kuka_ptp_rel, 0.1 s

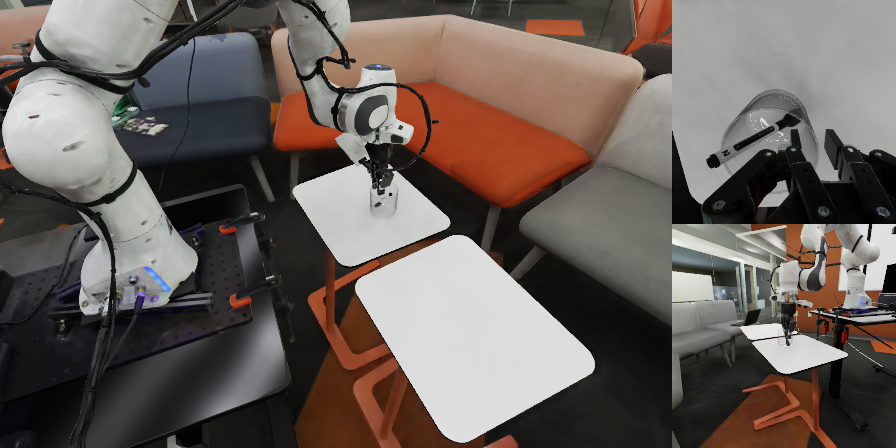R joints 9 47 7 -110 -19 156 28, 570 173 64, -1 -4 -100, -3 100 -4, 30. Camera 221 -552 703, 20 69 -70, 94 -34 -7

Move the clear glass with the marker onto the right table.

PTP_REL {A1 -0.12, A2 -0.12, A3 0.09, A4 -0.14, A5 0.03, A6 0.05, A7 -0.14}
GRIP(26.8)
